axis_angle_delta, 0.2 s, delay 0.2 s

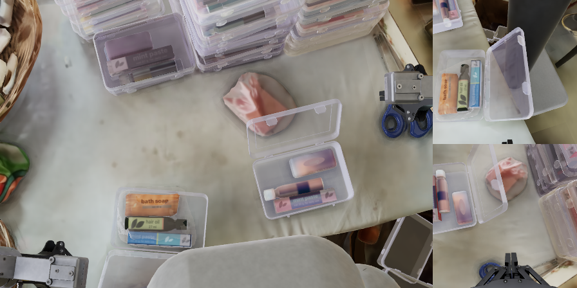R 331 -284 124, 23 50 -83, 97 -17 17, 0. L 138 256 81, -14 -50 -86, -97 24 1, 0. Camera 108 35 1142, 18 -3 -98, -17 -99 0

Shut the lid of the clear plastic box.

right position: 2.3 2.1 -1.7; rotation: 0.79 0.51 -0.34 9.8
left position: -4.2 -1.1 -1.8; rotation: -0.99 0.16 0.04 11.1
